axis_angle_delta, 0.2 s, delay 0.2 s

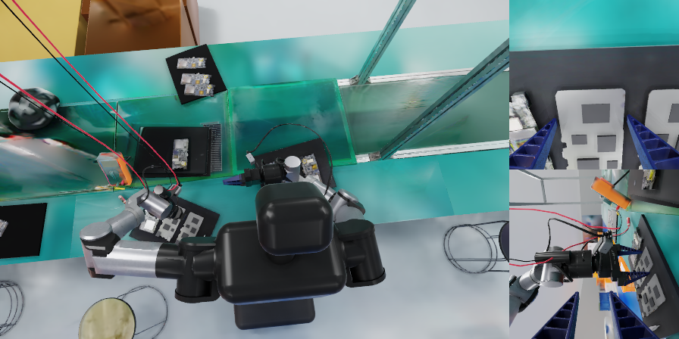R 310 160 173, 0 100 1, 0 1 -100, 35. L 225 413 24, 7 -3 -100, -46 -89 -1, 80. Camera 0 55 1288, 30 -2 -95, -9 -100 -1

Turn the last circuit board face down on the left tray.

right position: -0.1 0.0 -0.1; rotation: -0.83 -0.12 0.54 0.5; gripper: 3.6
left position: 1.1 2.0 4.5; rotation: -0.42 -0.88 0.20 10.1; gripper: 8.0
